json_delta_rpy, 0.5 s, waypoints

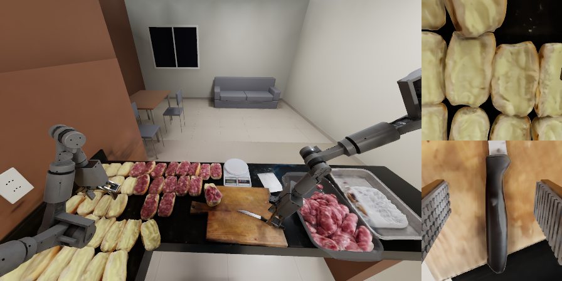R 391 -265 74, 10 20 -97, 88 -47 0, 53. L 428 442 159, 3 2 -100, 2 -100 -2, 81. Base. Camera 54 1 695, 83 -1 -55, -1 -100 0

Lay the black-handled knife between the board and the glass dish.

{"right": {"position": {"x": -6.1, "y": -16.9, "z": -9.2}, "rotation": {"roll": -6.0, "pitch": 3.3, "yaw": 2.5}, "grip": 0.47}, "base": {"forward": -0.1, "left": -0.1, "turn_left": 0.0}}
